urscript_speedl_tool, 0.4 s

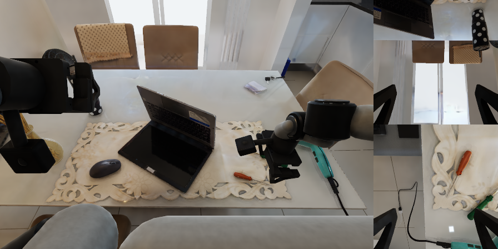R 230 453 278, -2 100 -2, -1 2 100, 89. L -200 185 258, -1 63 77, -100 0 -1, 89. Base. Camera 652, 0 72 70, 100 0 0

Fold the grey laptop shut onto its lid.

speedl(in_tool([0.000, 0.000, 0.000, 0.00, 0.00, 0.00]), a=5) # right
rq_move(3) # right
speedl(in_tool([0.000, 0.000, 0.000, 0.00, 0.00, 0.00]), a=5) # left
rq_move(2) # left
set_base([0.049, -0.013, -0.004])
